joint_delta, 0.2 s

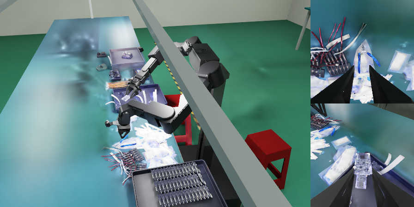R joints -53 53 85 -99 -60 -2 15, 469 -167 104, 58 58 -57, 74 -67 8, 40. L joints 66 -38 -83 86 88 56 -62, 515 238 92, 17 0 -99, 16 -99 2, 36. Camera 436 1321 1048, -9 -82 -56, -99 11 0

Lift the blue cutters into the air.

R497564483615496704437490 L455501497478494471533500
